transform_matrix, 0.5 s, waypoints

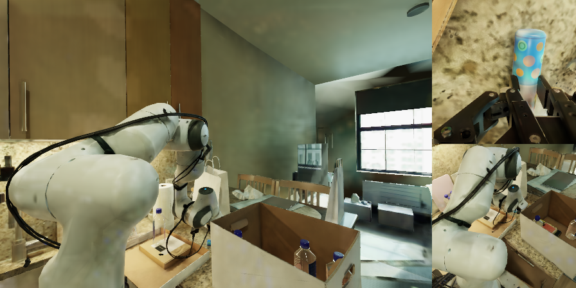R 649 206 27, 40 13 -91, 79 45 42, 22. Camera -105 -348 547, 81 59 0, 59 -81 -2
matrix: -0.464 0.788 0.404 0.649 0.882 0.453 0.129 0.206 -0.081 0.416 -0.906 0.027; gripper: 0.022

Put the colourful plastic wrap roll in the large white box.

matrix: -0.465 0.794 0.391 0.603 0.882 0.456 0.123 0.215 -0.080 0.402 -0.912 0.205; gripper: 0.000
